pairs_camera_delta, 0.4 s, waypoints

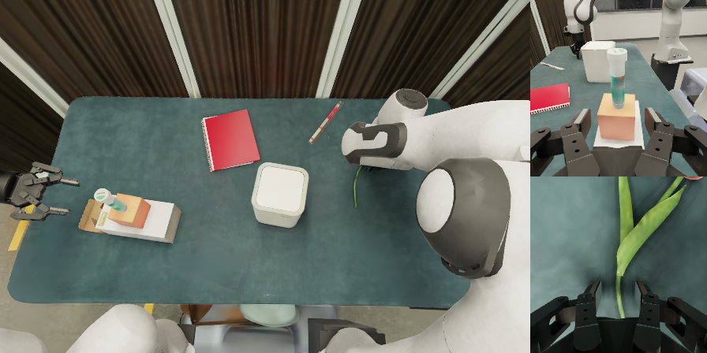R 323 -45 934, 0 39 92, 76 60 -25, 39. L -472 49 684, 94 20 29, -8 92 -38, 60. Camera 863, 0 -39 -92

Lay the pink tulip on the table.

R: position x=+1 y=+1 z=+0 rotation rx=+0.0 ry=+0.2 rz=+0.2 grip=+1 | L: position x=-8 y=+0 z=+5 rotation rx=-0.8 ry=+0.9 rz=+0.2 grip=+1
